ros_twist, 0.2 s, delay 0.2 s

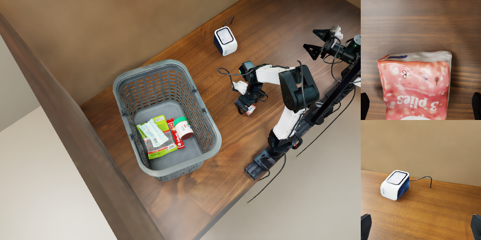R 241 -209 202, 97 23 -1, 23 -97 4, 101. L 234 167 23, -3 2 -100, 2 -100 -2, 95. Camera -71 844 1190, 35 -30 -89, -65 -76 0

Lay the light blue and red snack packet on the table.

right_twist: {linear: {x: 0.000, y: 0.000, z: 0.000}, angular: {x: 0.00, y: 0.00, z: 0.00}}
right_gripper: {position: 0.101}
left_twist: {linear: {x: 0.079, y: 0.070, z: 0.279}, angular: {x: -0.01, y: -0.36, z: -0.09}}
left_gripper: {position: 0.100}
